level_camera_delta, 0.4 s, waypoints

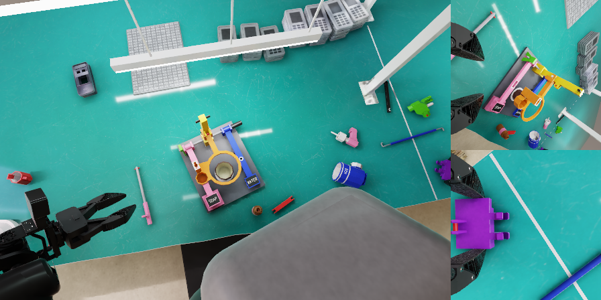R 755 857 165, -1 100 1, 38 0 93, 71. L -266 709 53, 68 56 47, 72 -41 -56, 49. Camera 861, 0 96 27, 100 0 0

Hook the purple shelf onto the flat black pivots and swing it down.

R500500500500500501459 L500500500500500500501
